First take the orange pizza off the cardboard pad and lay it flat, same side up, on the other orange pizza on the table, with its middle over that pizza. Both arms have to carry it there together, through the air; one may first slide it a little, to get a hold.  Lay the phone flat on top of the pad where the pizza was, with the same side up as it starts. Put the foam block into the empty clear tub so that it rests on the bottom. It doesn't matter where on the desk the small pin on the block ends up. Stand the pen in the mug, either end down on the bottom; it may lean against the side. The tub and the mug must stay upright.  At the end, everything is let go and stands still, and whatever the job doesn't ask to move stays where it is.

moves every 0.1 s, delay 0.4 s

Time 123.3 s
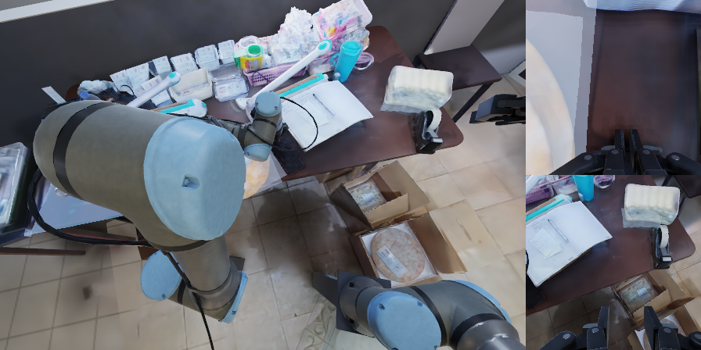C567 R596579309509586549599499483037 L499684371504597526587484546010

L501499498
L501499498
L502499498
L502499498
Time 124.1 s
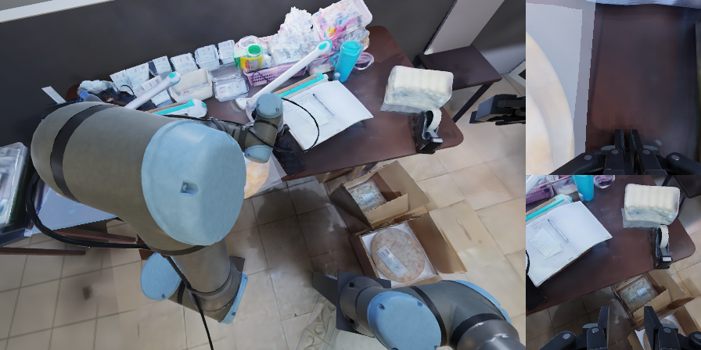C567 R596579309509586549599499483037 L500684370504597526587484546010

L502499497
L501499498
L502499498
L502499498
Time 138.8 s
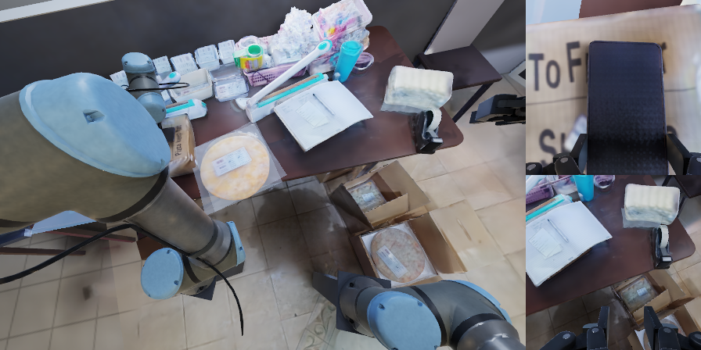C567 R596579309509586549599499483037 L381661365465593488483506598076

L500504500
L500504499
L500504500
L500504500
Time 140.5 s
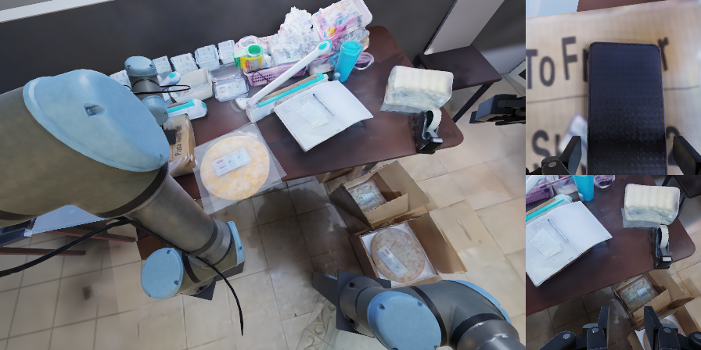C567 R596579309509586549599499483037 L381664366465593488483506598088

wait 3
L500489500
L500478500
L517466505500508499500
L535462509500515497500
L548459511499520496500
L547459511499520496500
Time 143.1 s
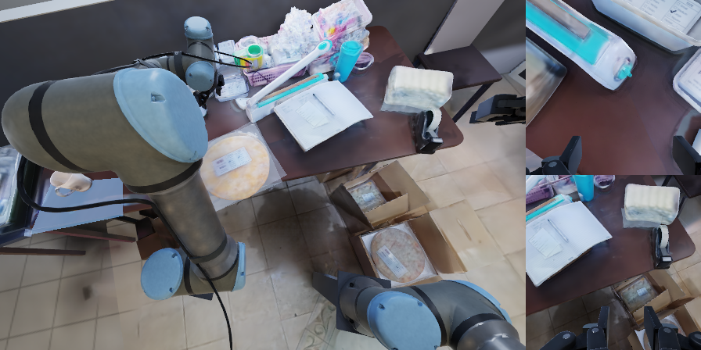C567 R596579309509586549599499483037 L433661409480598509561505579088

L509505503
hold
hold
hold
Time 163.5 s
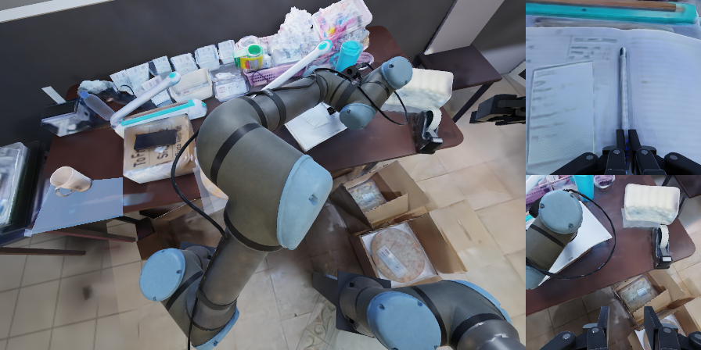C567 R596579309509586549599499483037 L556663391474587543585500553007

L499475500
L482465496501494495493
L465463492503489491493
L451465489503484487493
L452465489504484487493
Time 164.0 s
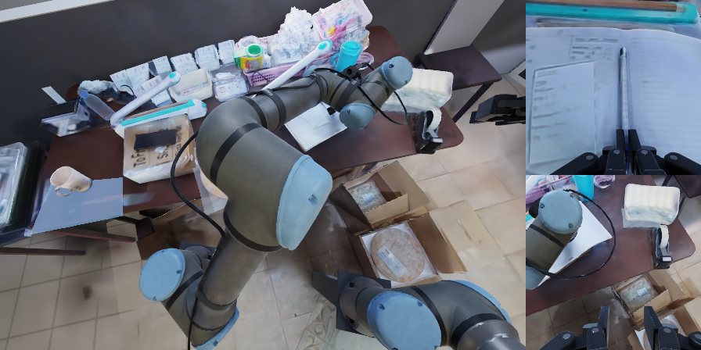C567 R596579309509586549599499483037 L556662390473587542585500553007

L451465489503484487493
L451465489504484488493
L451465489503484487493
L452465489504484487493
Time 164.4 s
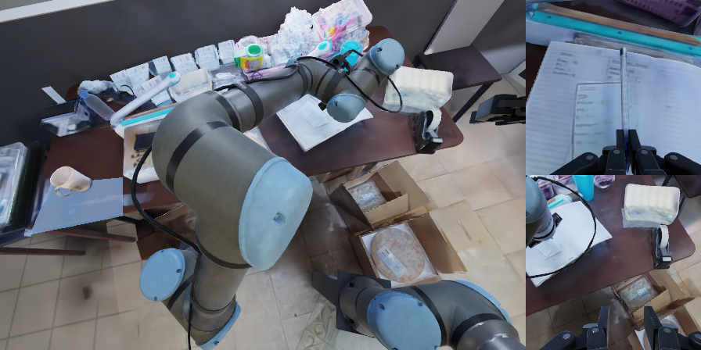C567 R596579309509586549599499483037 L543650387477588541576490564007

L452465489504485487493
L451465489504484488493
L451466489503484487493
L451466489503484487493
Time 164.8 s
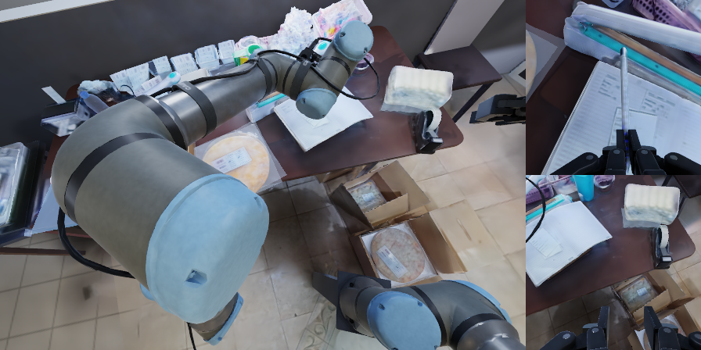C567 R596579309509586549599499483037 L525638383483590540559477578007

L451466489504484487493
L451465489504484488493
L451466488504484488493
L451466488503485488493
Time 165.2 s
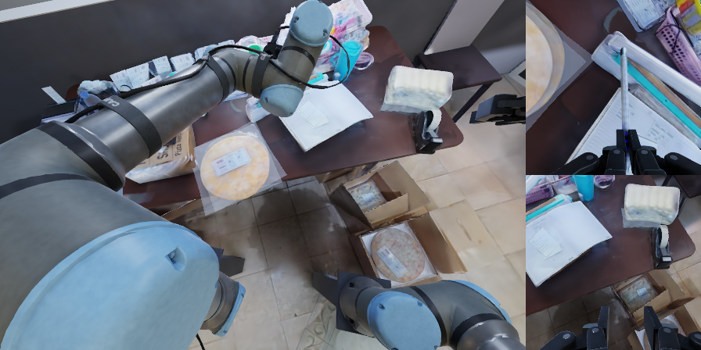C567 R596579309509586549599499483037 L507626379489591541537466586007

L451466488503484487493
L451466489503484487493
L469479492503490492493
L487490497502496497493
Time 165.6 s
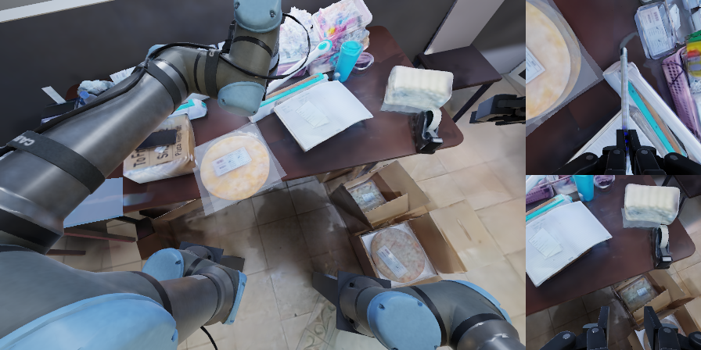C567 R596579309509586549599499483037 L489614375495590543513458590007

hold
L500498500
hold
hold
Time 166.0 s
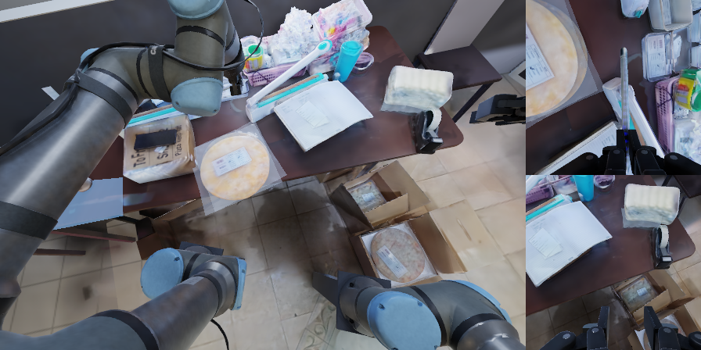C567 R596579309509586549599499483037 L475605372500589545493455589007

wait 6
L497501502
L488503506498498499493
L475507512497495497493
L461512518495493496493
L447516522495491494493
L434518523494488493493
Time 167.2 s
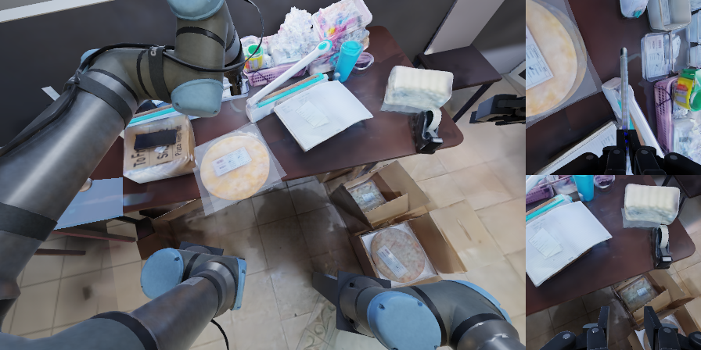C567 R596579309509586549599499483037 L474605372500589546492454589007

L422520523494486490493
L411521521494484489493
L400521516495483487493
L392521510496481486493
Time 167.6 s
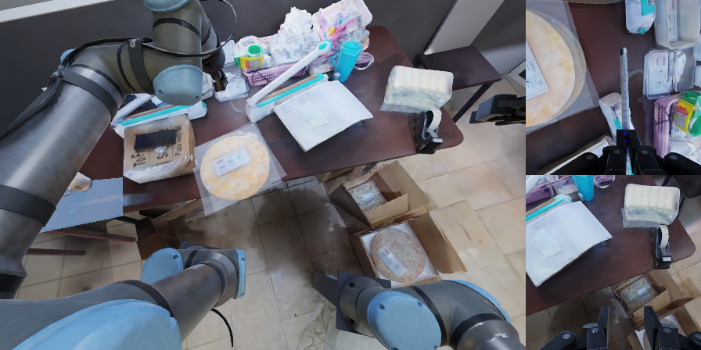C567 R596579309509586549599499483037 L459609378501591541481460590007

L385520502497480485493
L380519494499479484493
L376516483501478483493
L375514473504477483493
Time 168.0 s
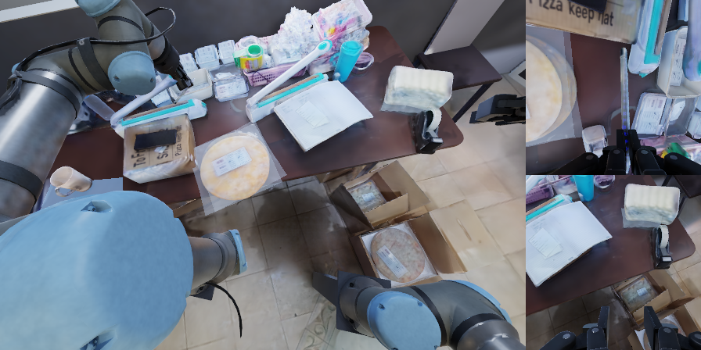C567 R596579309509586549599499483037 L426616386506594535458471586007

L377512463506476484493
L380511454507476486493
L386509446508477487493
L393506440509477488493
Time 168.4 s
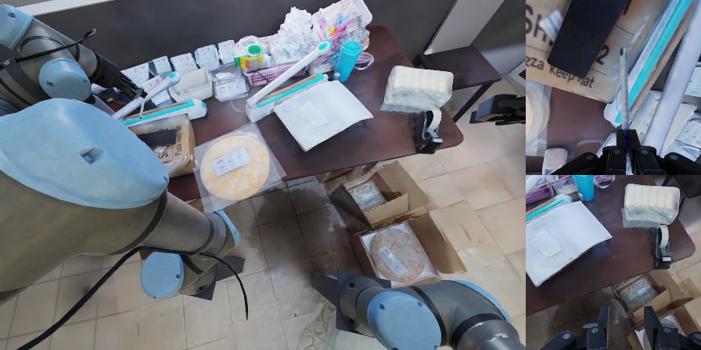C567 R596579309509586549599499483037 L381622383516591537431483571007

L403504436510478489493
L414503435510480491493
L426503436510482493493
L439502442509484495493
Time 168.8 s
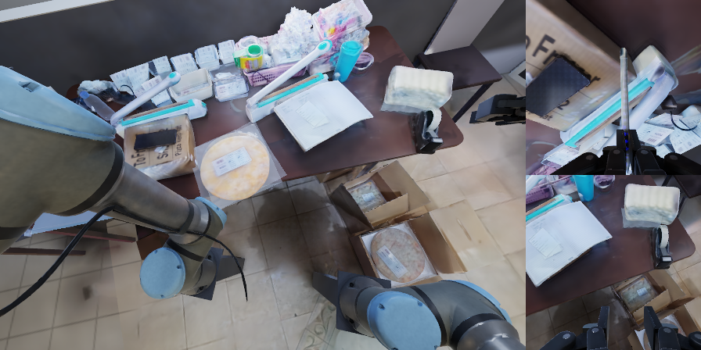C567 R596579309509586549599499483037 L337625366518584551411492545007

L451501450507487496493
L465501462505490498493
L479501476503494499493
L492501490502497499493
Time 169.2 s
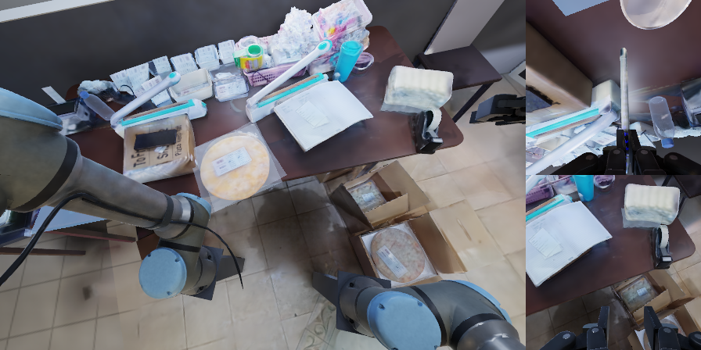C567 R596579309509586549599499483037 L306626343512575565402498521007

L498501498
hold
hold
hold
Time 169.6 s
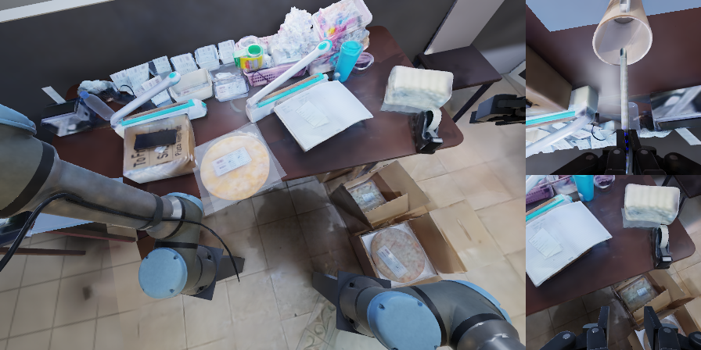C567 R596579309509586549599499483037 L294626330506571570400500509007

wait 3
L500506498
L501512497
L501511498
L501511499
L500513500
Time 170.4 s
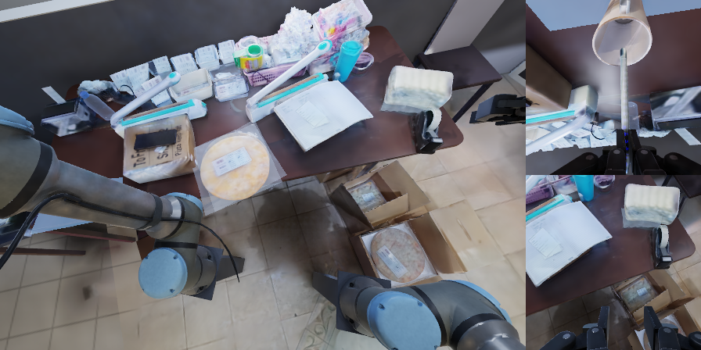C567 R596579309509586549599499483037 L294626330506571571400500509007

L501517500
L500517500
L501517500
L501517500
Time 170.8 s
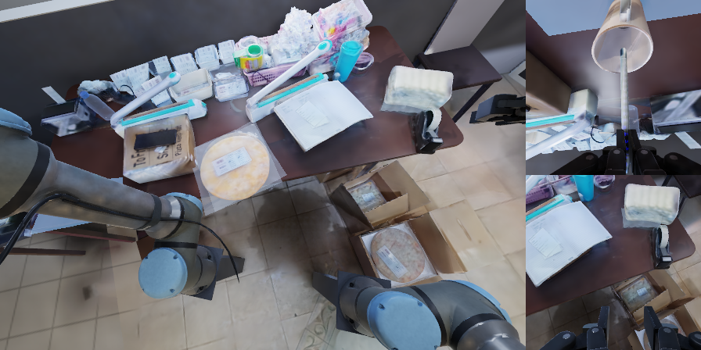C567 R596579309509586549599499483037 L294630329506571571400500509007

L501512500
L500511500
L500513500
L501517500
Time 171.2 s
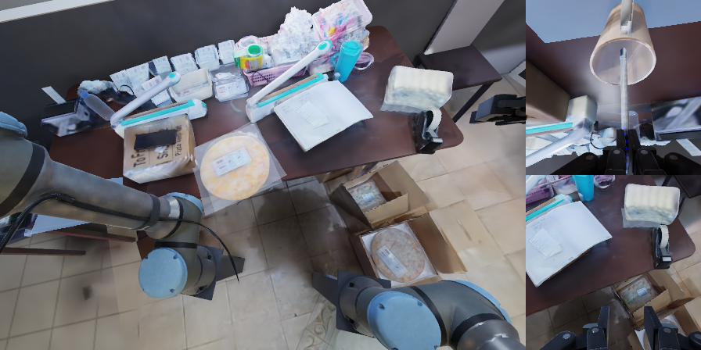C567 R596579309509586549599499483037 L294636329506571571400500509007

L501517500
L501516500
L500514500
L501512500
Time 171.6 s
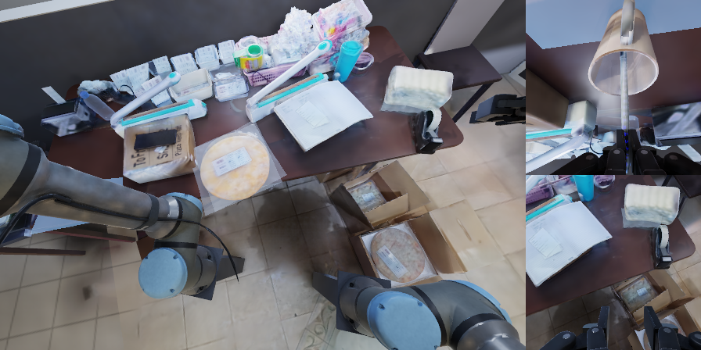C567 R596579309509586549599499483037 L294641329506571571400500509007

L501511500
L501511500
L500510500
L500509500
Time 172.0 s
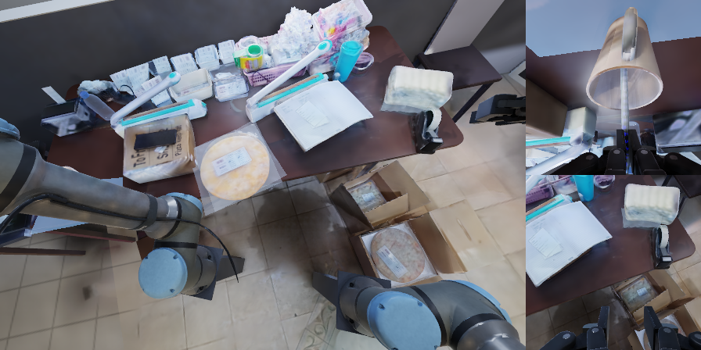C567 R596579309509586549599499483037 L294646329506571571400500509007

L501508500
L501507500
L501506500
L501506500
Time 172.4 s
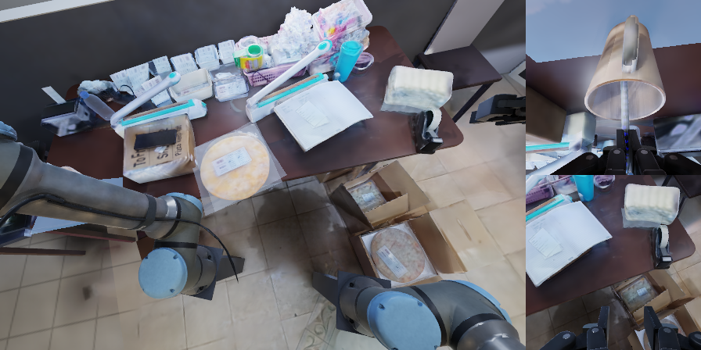C567 R596579309509586549599499483037 L294650329506571571400500509007

L501506500
L501505500
L500504500
L500504500
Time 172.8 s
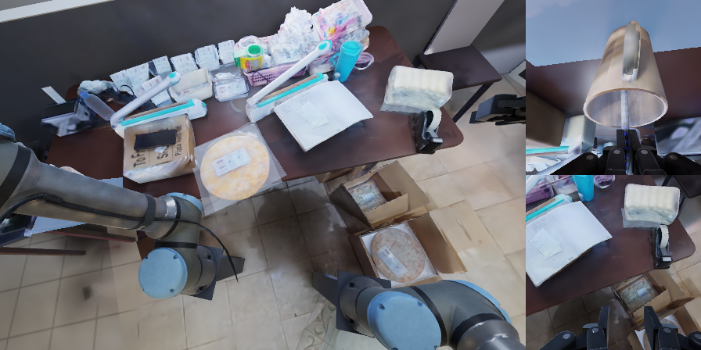C567 R596579309509586549599499483037 L294652329506571571400500509007

L500504500
L501504500
L501504500
L501504500
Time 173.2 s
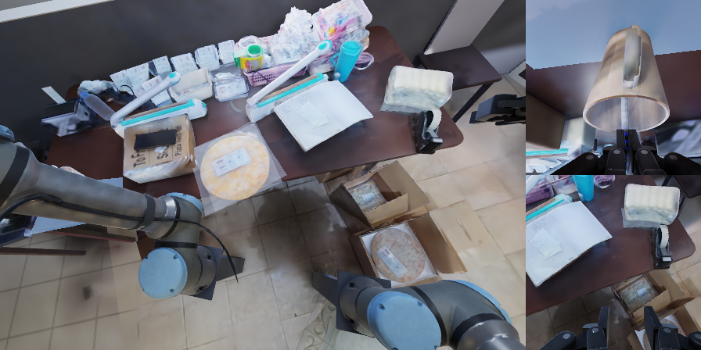C567 R596579309509586549599499483037 L294653329506571571400500509007

L501503500
L501503500
L501503500
L500504500
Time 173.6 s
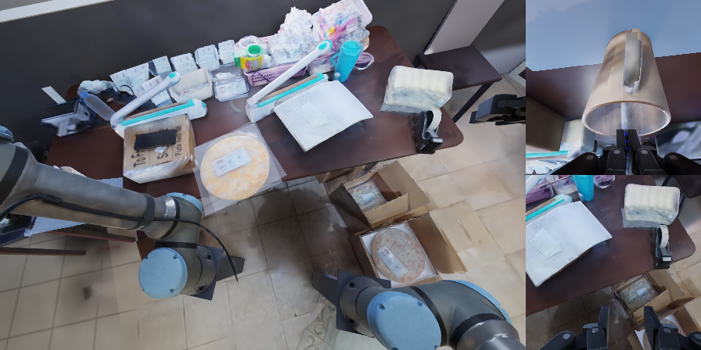C567 R596579309509586549599499483037 L294655329506571571400500509007

L501504500
L501504500
L501502500
hold
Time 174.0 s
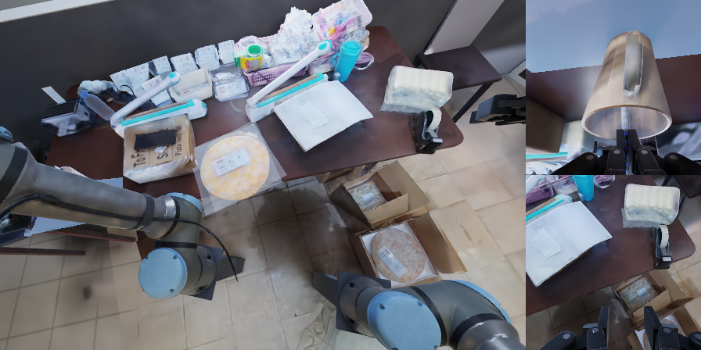C567 R596579309509586549599499483037 L294656329506571571400500509007

hold
hold
hold
L500501500500500500523
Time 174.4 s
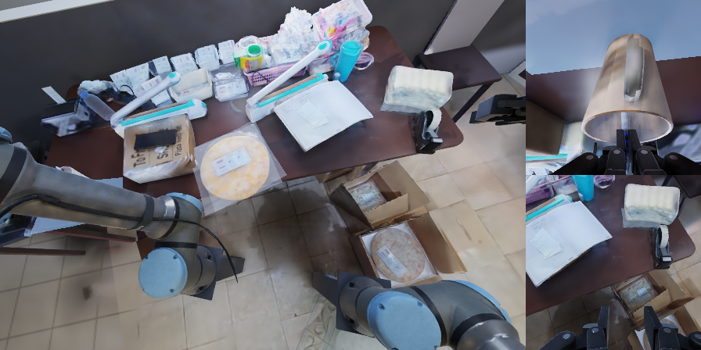C567 R596579309509586549599499483037 L294656329506571571400500509007

L500501500500500500523
L500501500500500500523
L500500500500500500512
hold
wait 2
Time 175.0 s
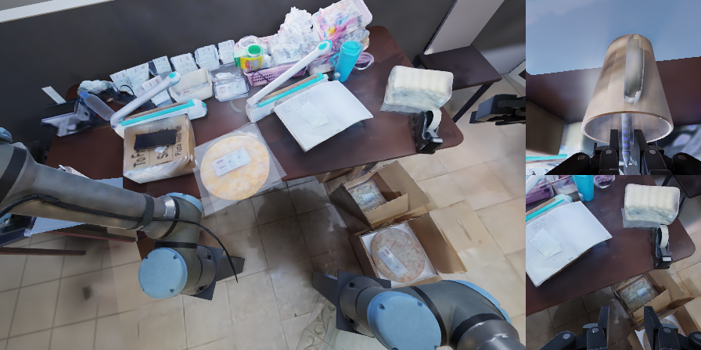C567 R596579309509586549599499483037 L294657329506571571400500509024

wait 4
L499487488
L498475475
L497463474
L498461482
L499459488
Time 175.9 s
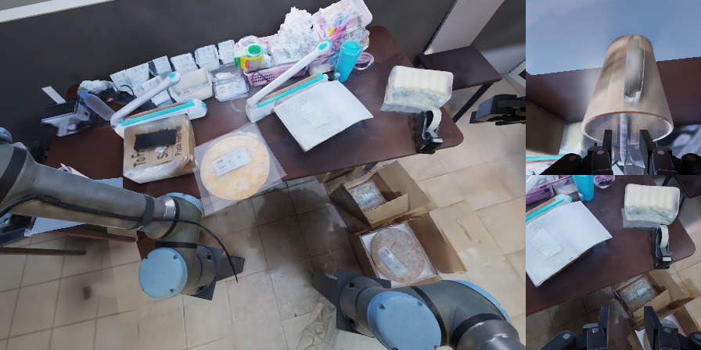C567 R596579309509586549599499483037 L294657329507571571400500509030

L499459488
L499474492
L499489497
hold
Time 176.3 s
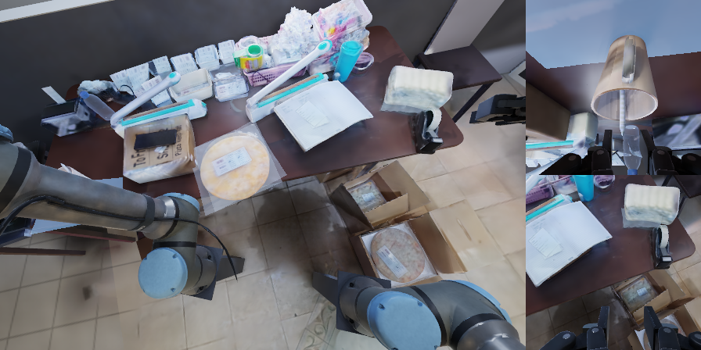C567 R596579309509586549599499483037 L294644321507570571400501509030

hold
hold
hold
hold
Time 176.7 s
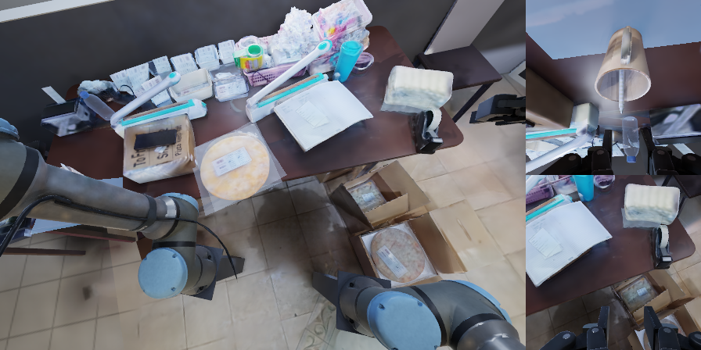C567 R596579309509586549599499483037 L293636319506570571400500509030

hold
hold
hold
hold
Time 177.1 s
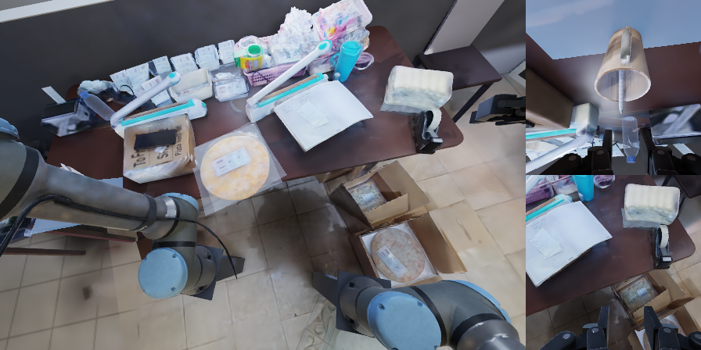C567 R596579309509586549599499483037 L293636319506571571400500509030

hold
hold
hold
hold
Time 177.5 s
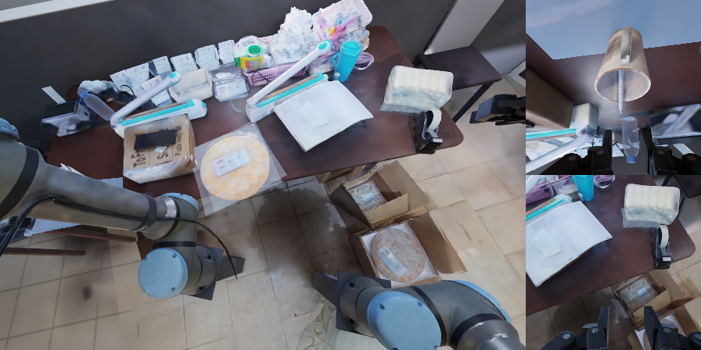C567 R596579309509586549599499483037 L293636319506571571400500509030

hold
hold
hold
hold
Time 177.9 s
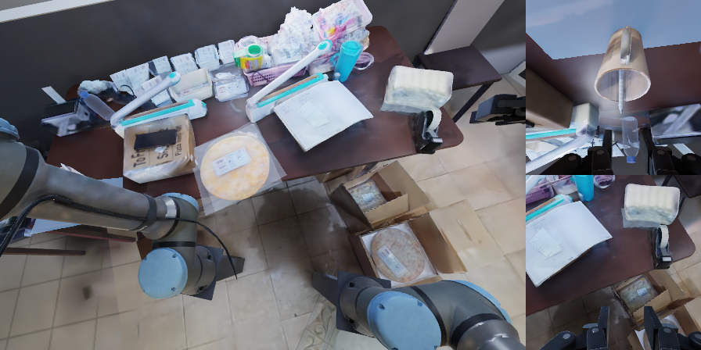C567 R596579309509586549599499483037 L293636319506571571400500509030

done
